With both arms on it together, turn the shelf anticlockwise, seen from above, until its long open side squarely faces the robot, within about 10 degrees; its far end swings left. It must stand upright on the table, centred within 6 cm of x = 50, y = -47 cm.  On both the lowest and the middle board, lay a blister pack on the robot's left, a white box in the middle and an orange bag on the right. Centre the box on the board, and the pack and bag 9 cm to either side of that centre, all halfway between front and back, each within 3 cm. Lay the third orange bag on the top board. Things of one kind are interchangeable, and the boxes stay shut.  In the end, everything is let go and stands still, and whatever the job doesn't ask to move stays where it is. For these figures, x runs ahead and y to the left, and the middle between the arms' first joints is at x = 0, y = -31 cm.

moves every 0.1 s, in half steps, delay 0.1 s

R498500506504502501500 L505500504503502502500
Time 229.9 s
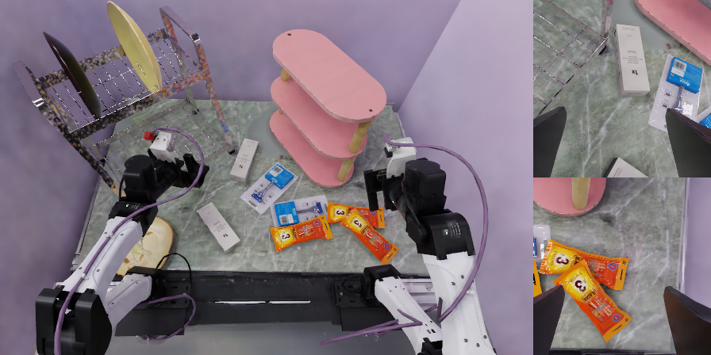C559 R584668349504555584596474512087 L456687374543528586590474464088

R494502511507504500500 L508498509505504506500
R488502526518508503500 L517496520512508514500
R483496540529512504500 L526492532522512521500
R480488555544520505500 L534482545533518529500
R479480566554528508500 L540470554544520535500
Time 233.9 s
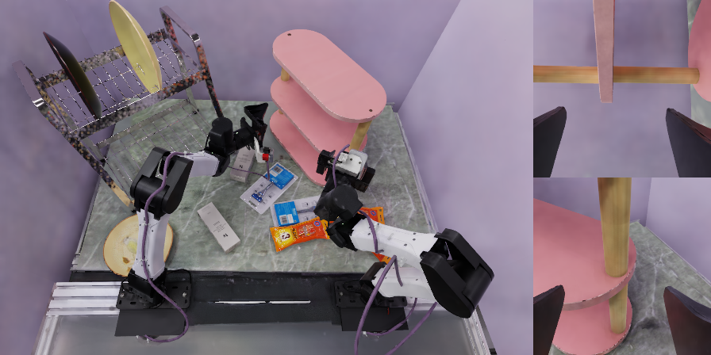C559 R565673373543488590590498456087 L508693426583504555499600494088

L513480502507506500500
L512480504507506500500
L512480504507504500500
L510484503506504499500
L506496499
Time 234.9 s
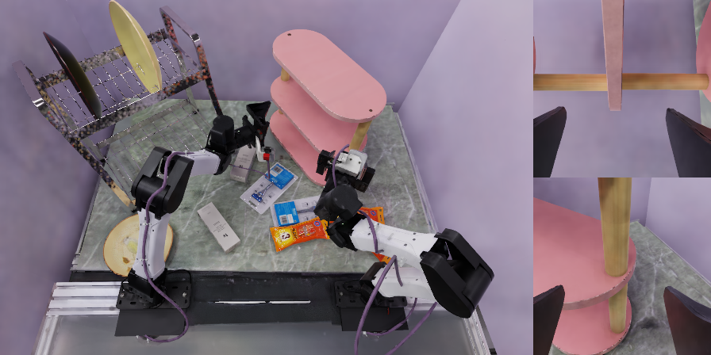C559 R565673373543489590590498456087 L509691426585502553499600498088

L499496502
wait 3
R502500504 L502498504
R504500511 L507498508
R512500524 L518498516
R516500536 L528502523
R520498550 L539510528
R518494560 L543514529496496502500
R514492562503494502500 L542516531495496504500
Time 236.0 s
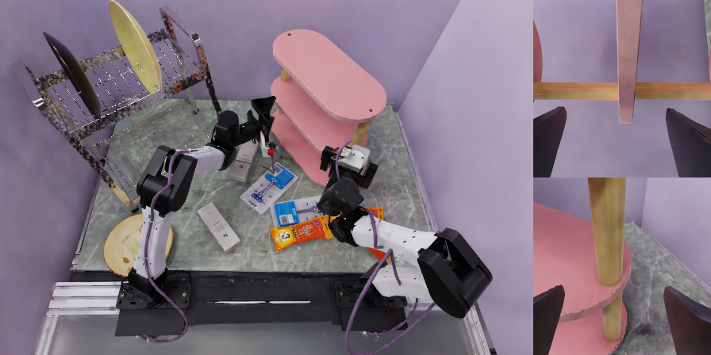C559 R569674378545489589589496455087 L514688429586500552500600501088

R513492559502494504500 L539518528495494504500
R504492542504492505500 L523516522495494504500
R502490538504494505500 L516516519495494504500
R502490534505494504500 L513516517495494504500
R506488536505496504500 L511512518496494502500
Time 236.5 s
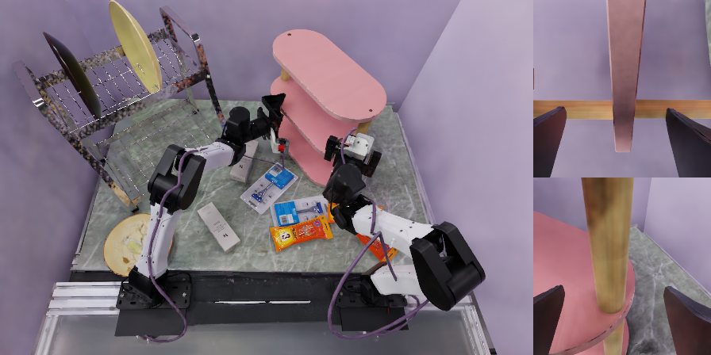C559 R572674386543490590590496456087 L521689433586501552499600500088

R509488529 L511514513496496502500
R504486525505498504500 L507514510
R503486522505498504500 L504514508
R505486524504498505500 L504510508
R506488522504500505500 L502510507
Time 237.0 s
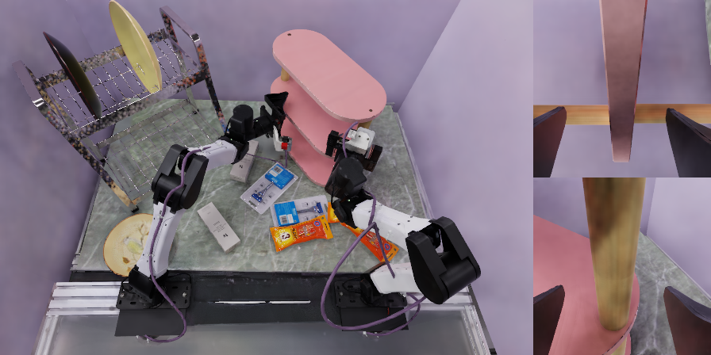C559 R573674390542490590590495457087 L523689435585501552499600499088

R505488521504500505500 L504510505
R504490518505500504500 L502510504
R504490515 L500510503
R504488511505500504500 L500510503
R503486510506500505500 L499508504
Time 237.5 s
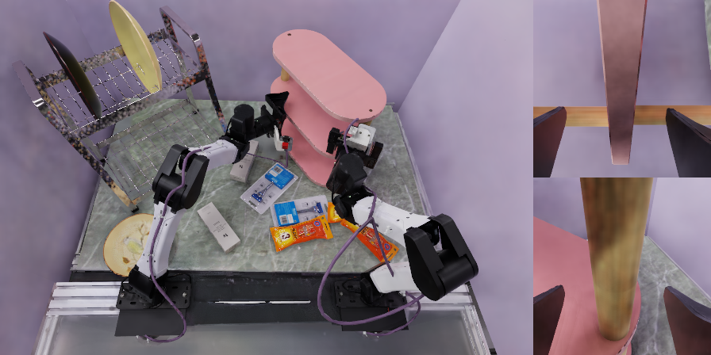C559 R574674392542491590590495458087 L524689435585502552499600499088

R501484508506500505500 L500508503
R502484507506500505500 L499506502
R502484507506502505500
R502488507506502505500
R502492504
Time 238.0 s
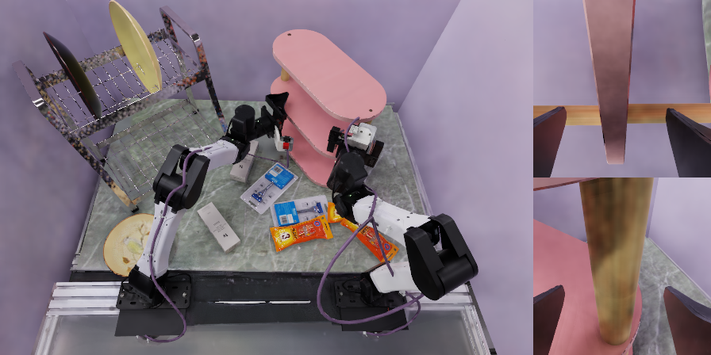C559 R574673393542490590591496458087 L524690436585503553498600498088

R502496501
R503494500
R501494498
R501496498
hold
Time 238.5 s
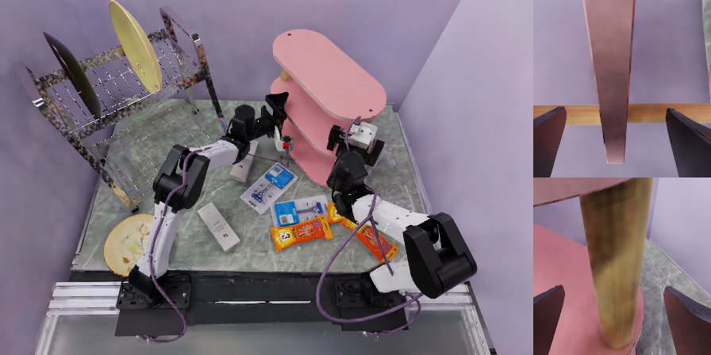C559 R574673394542489590591498458087 L524690436584503553498600498088

hold
hold
hold
hold
R500502500498500499460 L500500500500500500460
R500502500498500499460 L500500500500500500460
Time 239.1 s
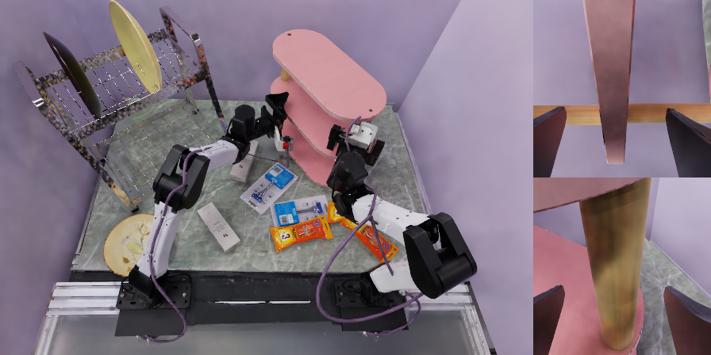C559 R574672394542489590591499458082 L524690436584503553498600498082

R500502500498500499460 L500500500500500500460
R500502500498500499465 L500500500500500500460
R500502500498500499470 L500500500500500500462
R494502501498498499484 L500500500500500500478
R496500502498496499486 L500500500498500499491
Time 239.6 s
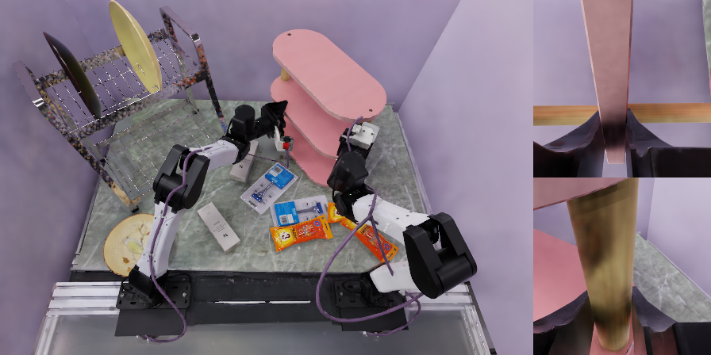C559 R575672393544489589590499456029 L524690436584503553498600499016

R496500502498496499486 L500500500498500499491
R497502500498498499486 L500500500498500499491
R494502501
R494500501
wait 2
R502502504498494499490 L498500499498496499490
R505502506498492499490 L498500496498494499490
R514502515498484499490 L500500490498486499490
R518502523500476497490 L499500484498480499490
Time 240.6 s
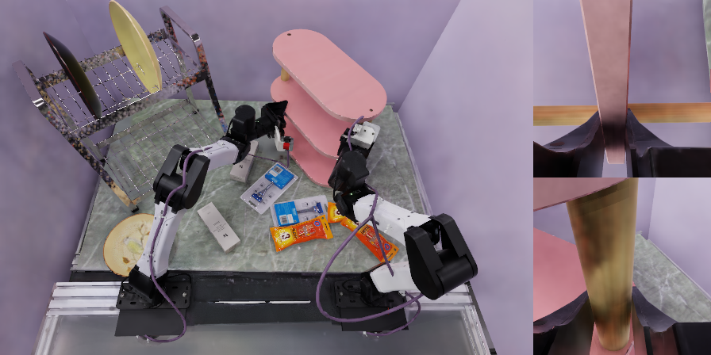C559 R576673394543489590590500457029 L524690436584502554498600499016

R529502534500466497490 L499500474498470499490
R535502540501460498490 L498500466497462500490
R539502548501452498490 L500502460496456502490
R541502552501448498490 L502502457496452502490
R536502559501444498490 L503500455496448502490
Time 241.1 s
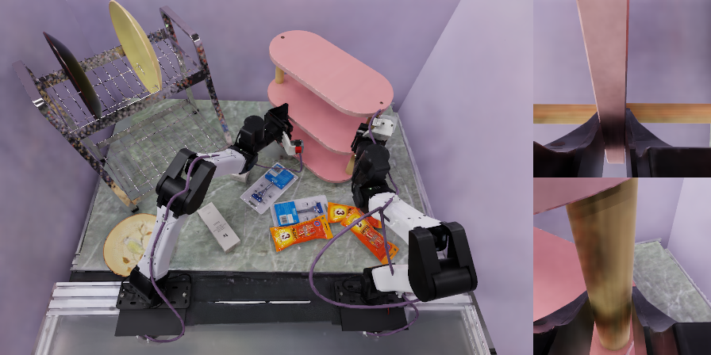C559 R584673401524490597597500476029 L525690432571500570499600500016

R530504567501444498490 L500500456496446502490
R521504573502442501490 L498502456495444504490
R515504573502442501490 L498500456495444504490
R508504573502442501490 L500500456495444504490
R505504568502446501490 L505500459496448505490
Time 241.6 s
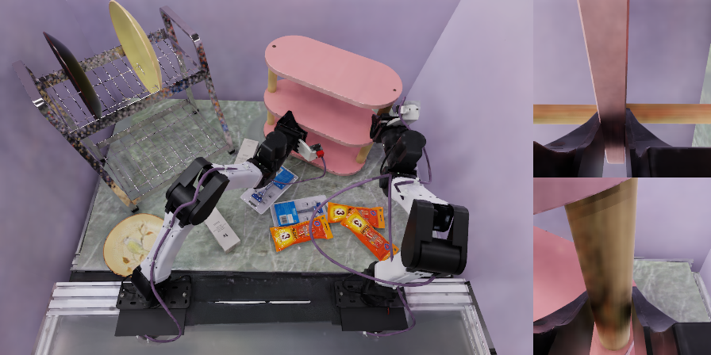C559 R593673415491491599600500509029 L527690424545500589499600500016

R500504547502460501490 L504500471498460503490
R498506540502466504490 L505498476499464504490
R498506533502472504490 L505498479499470504490
R498504536502474504490 L506498482499470504490
R497506528500480503490 L503498485499474504490
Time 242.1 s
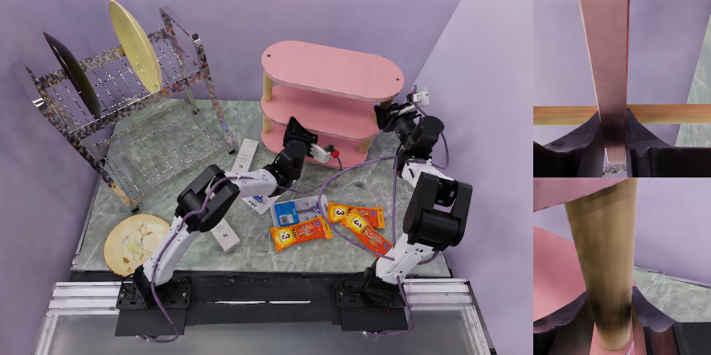C559 R595673424468490594595500532029 L529690419525501597499600499016

R496504522499484504490 L503496485499478504490
R497506520499486504490 L502496487499480504490
R496506522499486504490 L502496487499480504490
R496506522499486504490 L502496487499482504490
R496506519499488504490 L501496488499482504490
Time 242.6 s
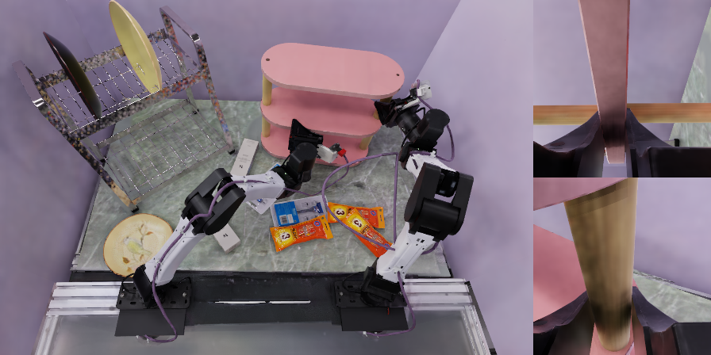C559 R596673429458490590591500542029 L531690417514502599499600499016

R496506519499488504490 L501496488499484504490
R497506515499492504490 L500496490501486506490
R496506509499496504490 L499496492501490506490
R496506505 L498496493501492506490
R496506505 L498496496501494506490
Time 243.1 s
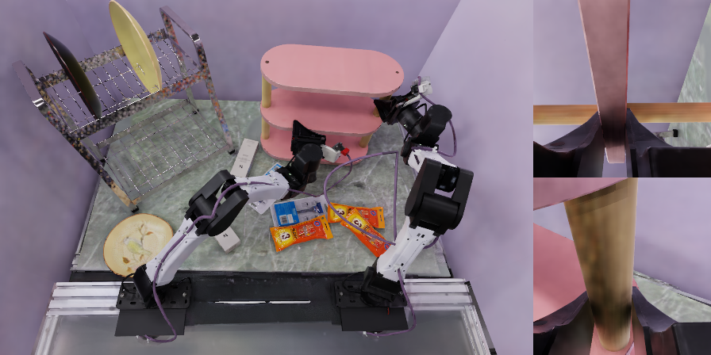C559 R596673431453490588588500547029 L531690416509502600499600499016

R496506505 L498496496501494506490
R496506505 L499496494501494506490
R496506505 L496496495499494504490
R496504505 L498496496499496504490
R499506504 L498496496
R499506504 L500496497
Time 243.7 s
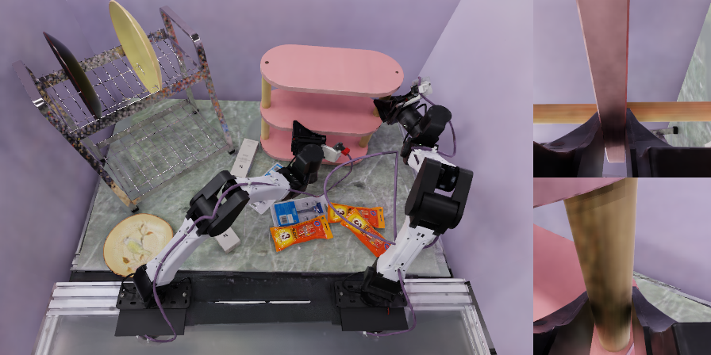C559 R595673431452489587588500548029 L531690416507501600499600499016

R498506503
R500506503
R500506503
R500506503
R500506503
R500506503
R500506503
R500504503
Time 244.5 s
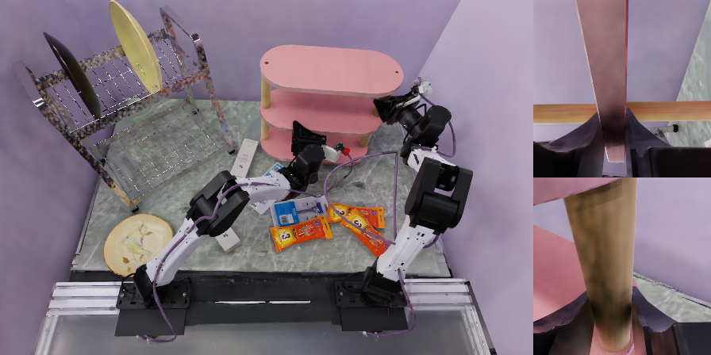C559 R595673431452489587587500548029 L531690415506502600498600498016

R500504503
R500506503498502503540 L500498500500500503540
R500504503498502503540 L500496500500500503540
R502502501500500500539 L502496501502502497538
R511486496508502493509 L502494504503504490507
R518476493513502489505 L500494507503504485500
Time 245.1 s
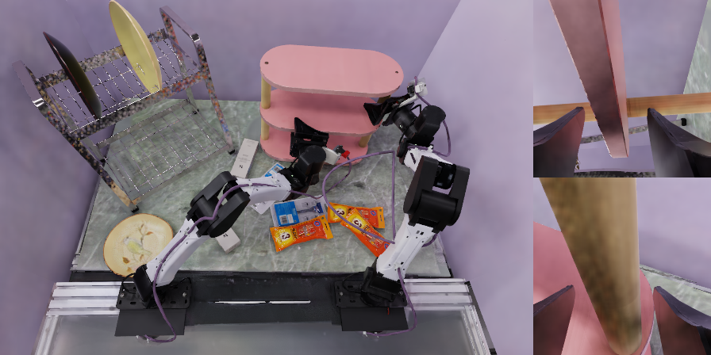C559 R593677432452492588587509548071 L531691414505503600491600497057

R515476493513502489500 L501494506503504485500
R510476493513500489500 L502494504502504487500
R509478494512500491500 L503496502504504488500
R508480486510498493500 L502496494502502491500
R505484479506498495500 L499498487502502494500
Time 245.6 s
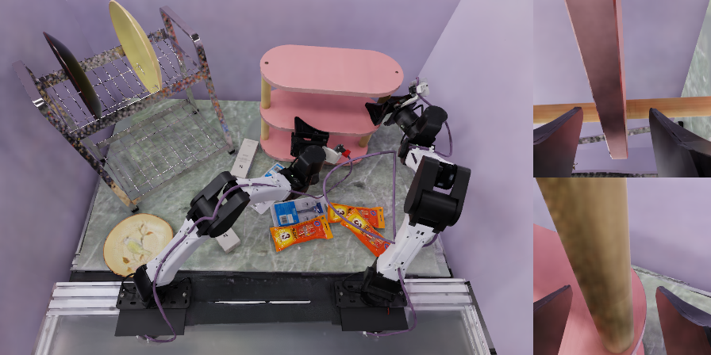C559 R595676432453491588588505547074 L531690414506502600495600498059

R512490459505498496500 L496502465
R518500441 L494504444
R527506423 L490500423498500499500
R530508415497498500500 L489486410499500494500
R517506436 L488478432500498493500
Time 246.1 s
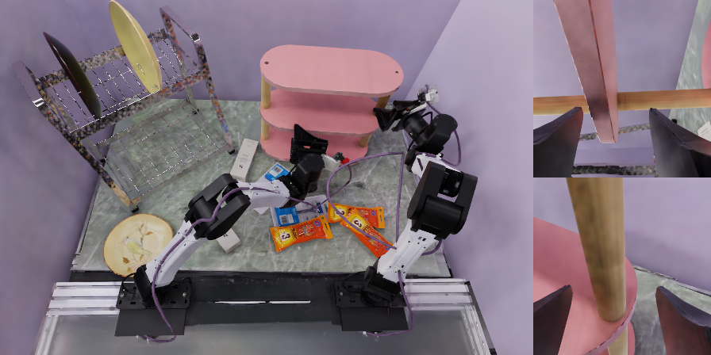C559 R600674424455489588589501546074 L531693408508503600495600497059

R507502436493498502500 L476484445497498483500
R500504433488502503500 L469500455494500478500
R492512417476512505500 L454524458485502469500
R491512411468520503500 L457530461480506463500
R491518411460528503500 L459532465478508456500
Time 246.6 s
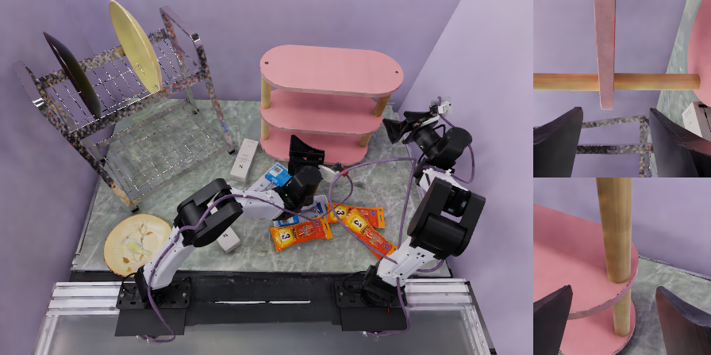C559 R603671410458491590591501542074 L528693397511505599506600494059

R492534412454534506500 L464534468474512454500
R495562412445538507500 L467542468473514455500
R495580409440540511500 L467550468472516457500
R499584434447532511500 L473546480477510471500
R494586431447530511500 L471546481476510472505
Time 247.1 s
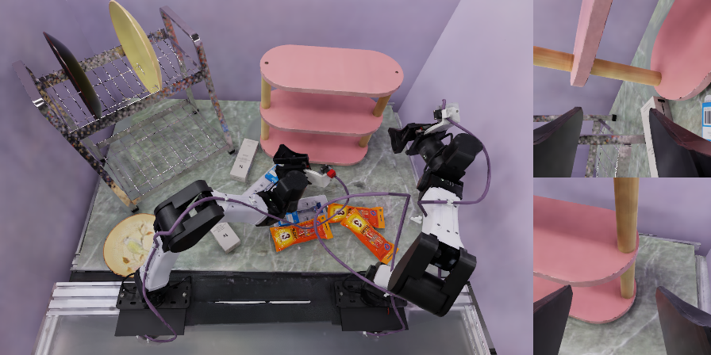C559 R602664393477505597597502523074 L522696391521512597534592481059

R490586426446530510500 L471544481475510469505
R490580433451526509500 L471542479478508476500
R487566421454528506500 L468538479477508473500
R487562416452528504500 L471536479476508472500
R489560424454526506500 L471538479478508476500
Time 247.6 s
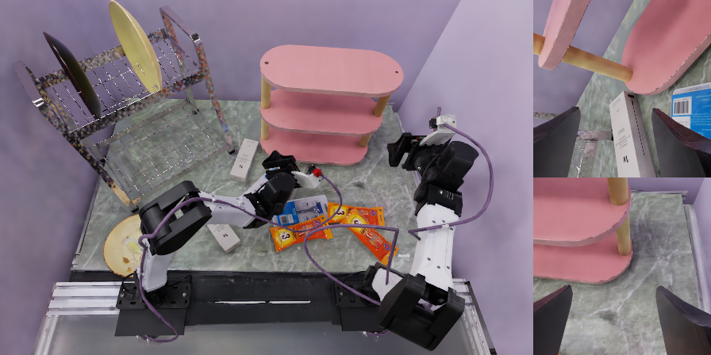C559 R601669381493524597600506506074 L519701388530518594550581468064

R490548418455528504500 L469538477476508475500
R492538412456530502500 L471540476476510472500
R492532420462526502500 L471540476478508476500
R493530415462526502500 L469538475475508469505
R495532412460528503500 L470534473474510464505
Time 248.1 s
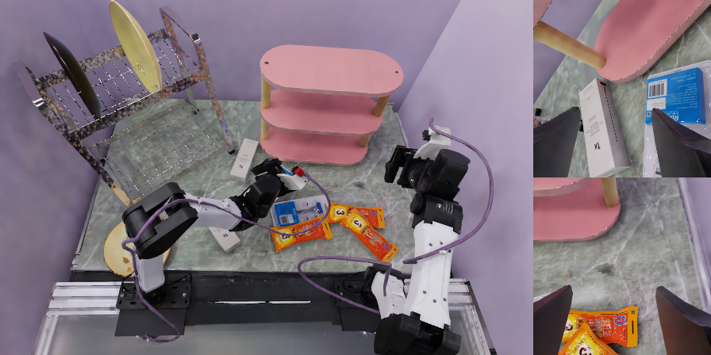C559 R599672366508542591599503490074 L514706384538524589561566456064

R495532426465526504500 L467536468471512459505
R497528440469522505500 L468534466470512456500
R498524462476516505500 L472532464470512453500
R502518477484512505500 L476532462470512453500
R500516490488508506500 L484524471478510466500
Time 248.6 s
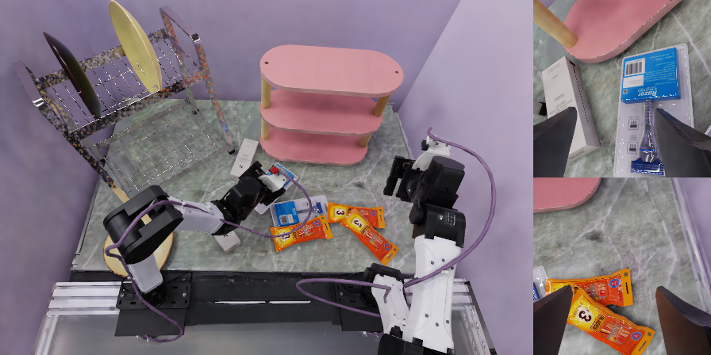C559 R598674355518552583598499479074 L507712378549528583572541444070

R496514495491504506500 L486520475478510469500
R497512498492504507500 L488516476481510471500
R496510499494502505500 L482520474480510473500
R496508499494502505500 L484518478485506479500
R496504502 L488514479487506483500
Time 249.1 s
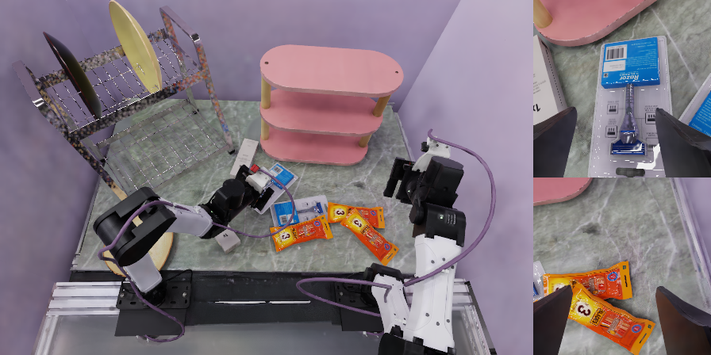C559 R598675354519556581597500477074 L504715375557529577575519437070

L490512480489506484500
L484514481489506484500
L482516484488504486500
L485514484489504487500
L486512485491504488500
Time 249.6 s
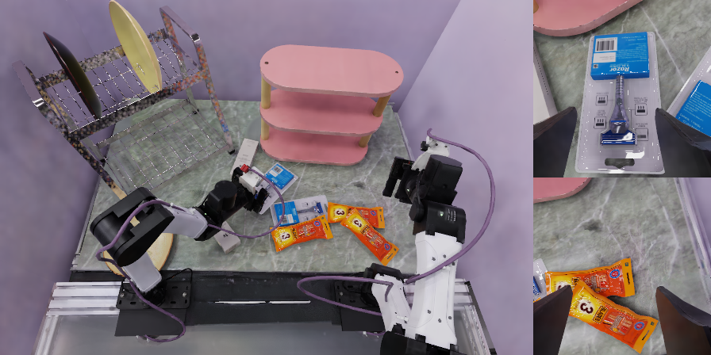C559 R598676354519557580597501476074 L503716372562528573575506434070

L488510486495504494500
L490510490
L492508491
L490508493
L489510494
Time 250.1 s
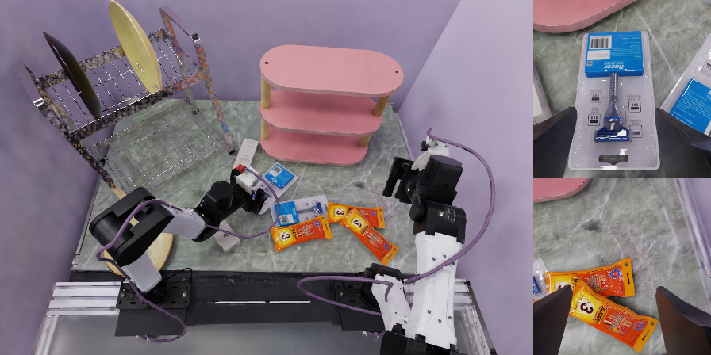C559 R598676354519557580597501476074 L503716371565527571574501433070

L488512493
L489512494
L492508497
hold
hold
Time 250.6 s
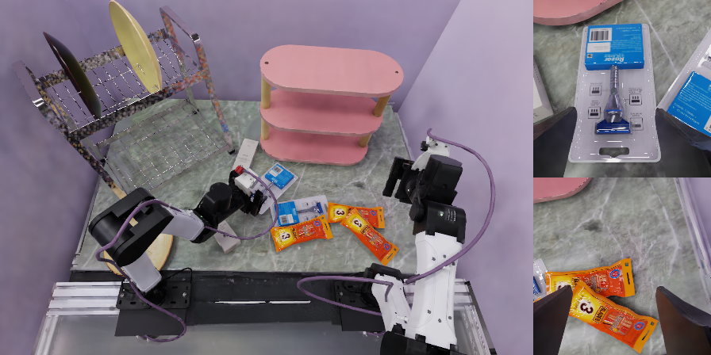C559 R598676354519557580597501476074 L501718370565528571574501433070

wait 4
L500508500
L500516500
L499536502500498500500
L499552502
L499560502
L499552502
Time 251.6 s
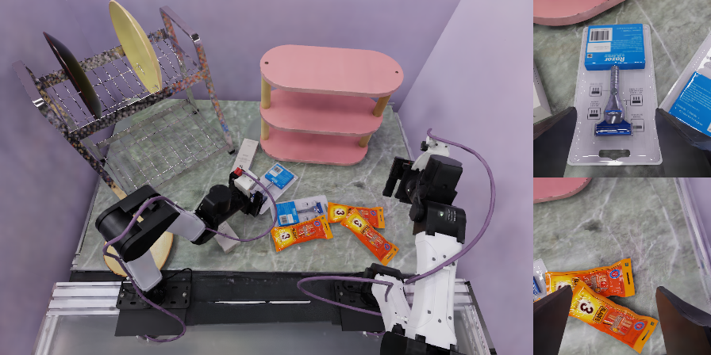C559 R598676354519557580597501476074 L501721370565527571574501433070

L499534504
L501530506501496498500
L498532503
L498534503
L496528502
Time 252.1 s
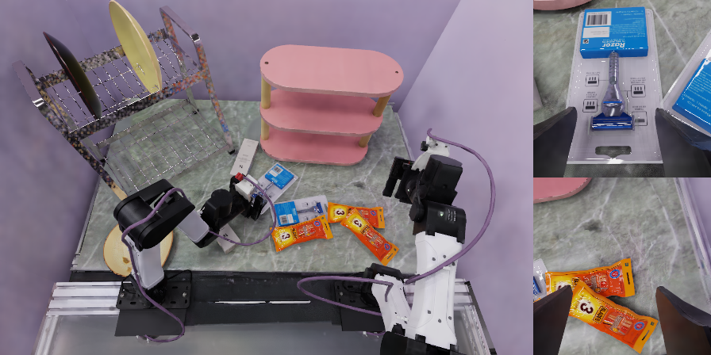C559 R598676354519557580597501476074 L502726371565526571574500433070

L496528502
L496530502
L496530502498496503500
L494528501496496505500
L494522501498496503500
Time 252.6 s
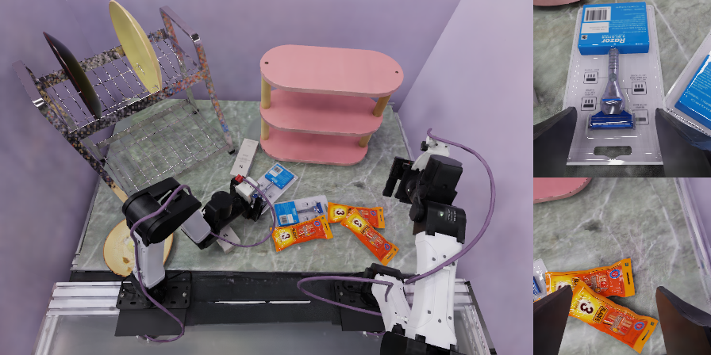C559 R598676354519557580597501476074 L502729371565525572574500433070

L496520502498496503500
L496520499498496503500
L496524499496496505500
L496520499495496504500
L498512499
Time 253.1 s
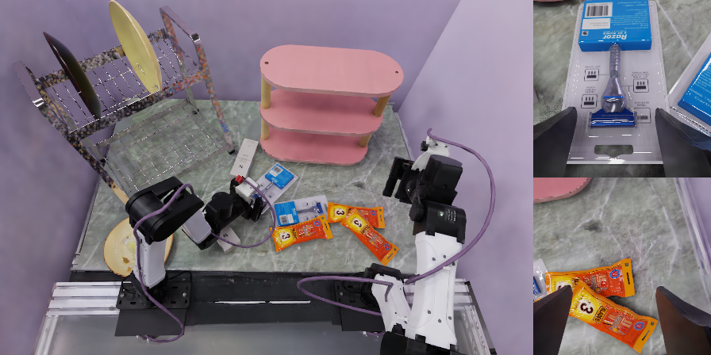C559 R598676354519557580597501476074 L501730371564526572575501433070

L501504498
L501504498
L501504498
L501504498
L501504498
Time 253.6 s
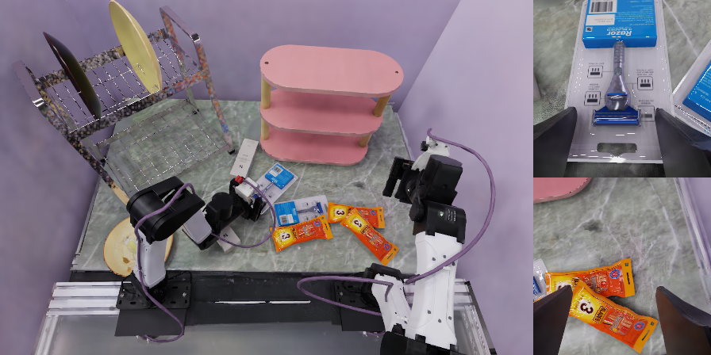C559 R598676354519557580597501476074 L501731371563526573576501435070

L501504498
L501504498
L501504498
L501504498
L501504498
L501504498499502502460
L501504498499502502460
L501502498499502502467
L500502500500500503482
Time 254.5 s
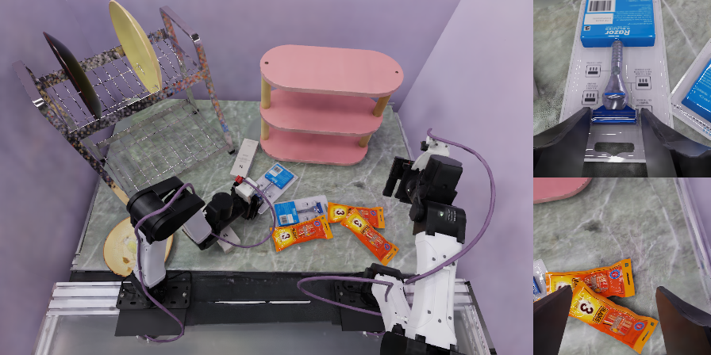C559 R598676354519557580597501476074 L501731371563527573576500435045

L499502502500500503482
L499502502500500503482
L500500497
L499500492
L499490484
L498482476
L497464470500498500490
L495446469501496498490
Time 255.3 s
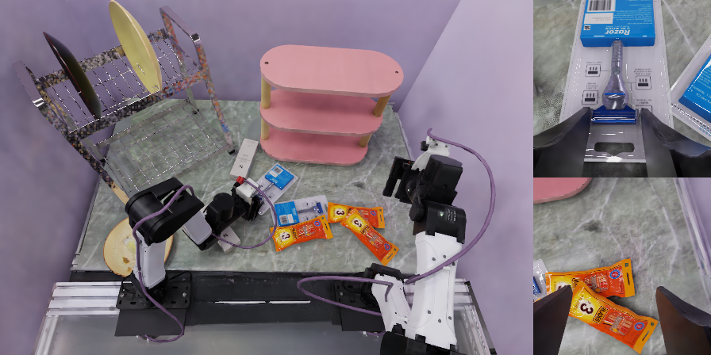C559 R598676354519557580597501476074 L501730370562528573576501435045

L500424470502486494490
L506408472504478491485
L517408467507466488485
L522418467508458486485
L529436481511448488490
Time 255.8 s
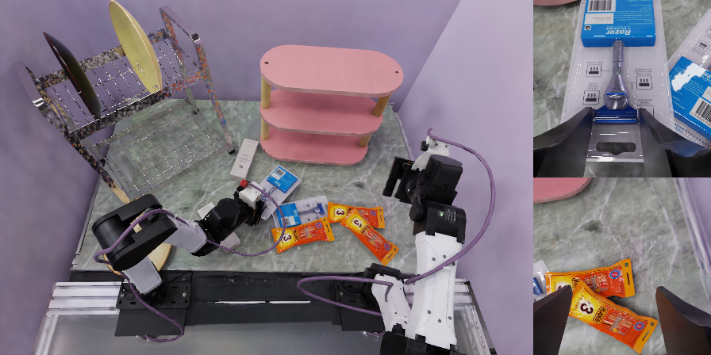C559 R598676354519557580597501476074 L504720360558529576579502438042

L528440499514446488490
L522440514516446485490
L515452521516452485490
L507462520512458487490
L507464518512464487490
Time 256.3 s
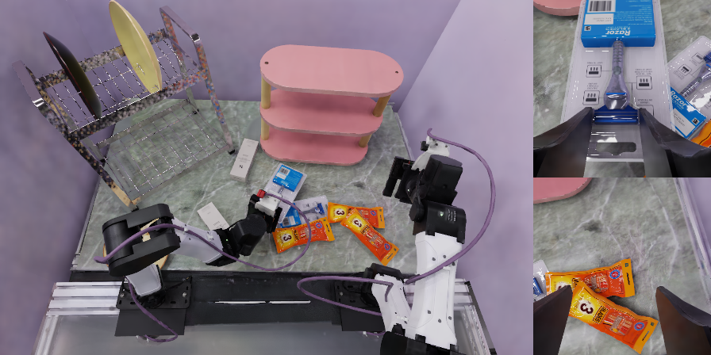C559 R598676354519557580597501476074 L512715356541525588590506456042

L509462514511470486490
L514462511512474484490
L512468511509480484490
L512468511509480487490
L512468511508482486490
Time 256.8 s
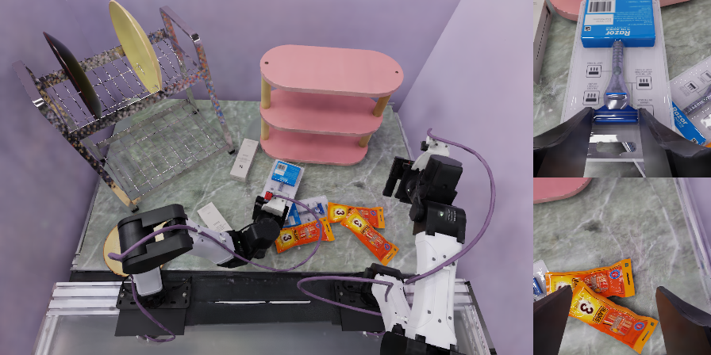C559 R598676354519557580597501476074 L514713357530521593594508468042

L513466509508484486490
L510470507508488486490
L504476508507490488490
L502478507505492486490
L504474508505492486490
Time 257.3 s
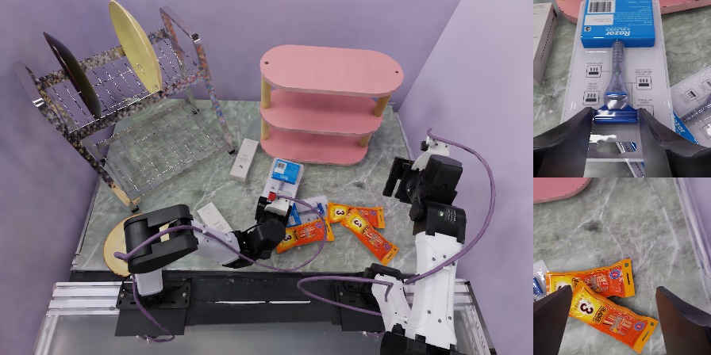C559 R598676354519557580597501476074 L516713358525519595596508473042

L505472506505494486490
L505474506505494486490
L506478505504496488490
L506484502503498490490
L504490501502500494490
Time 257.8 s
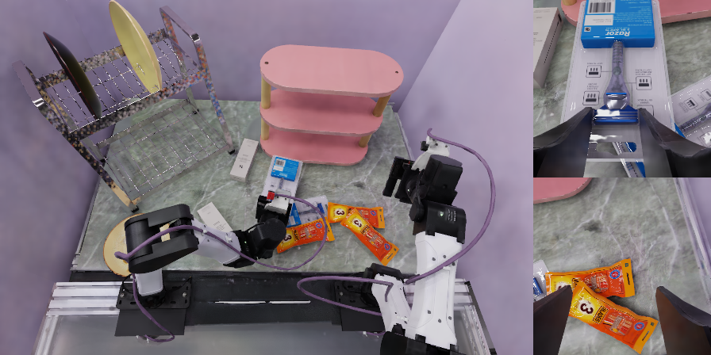C559 R598676354519557580597501476074 L516710359523516596597505476042

L503496500
hold
hold
hold
hold
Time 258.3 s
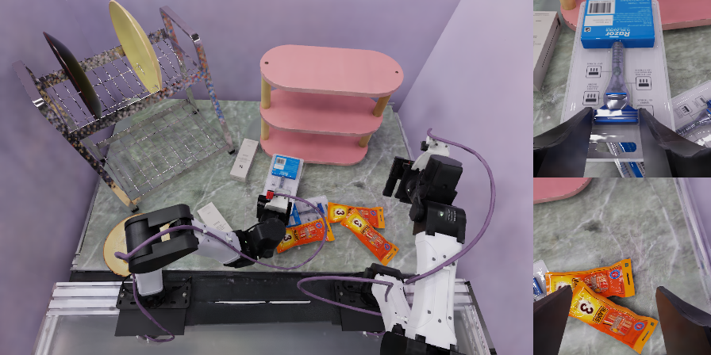C559 R598676354519557580597501476074 L517709359523515596597502476042

L501502508
L504502518
L511504543499498502490
L518504563499496502490
L522508585498494503490
L520512591498494506490
L517514572498498509490
L516518569497498510490
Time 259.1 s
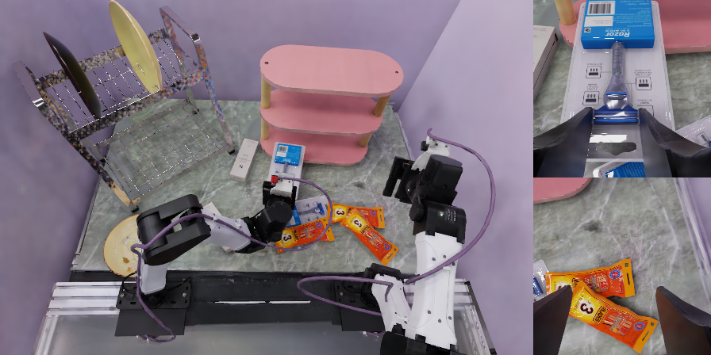C559 R598676354519557580597501476074 L520708372518513598598498482042

L517520572496500512490
L514518565497500510490
L513518574497498510490
L511522576496498512490
L513520567496500512490
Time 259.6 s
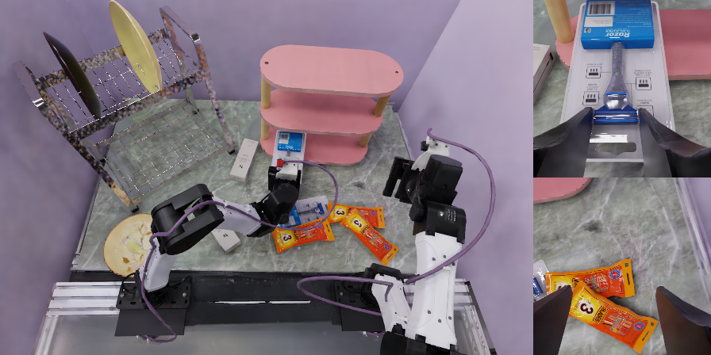C559 R598676354519557580597501476074 L524708385514512598599497486042

L511520573496500512490
L509522576496498512490
L509520566496498512490
L504530572495498514490
L499540572492498514490
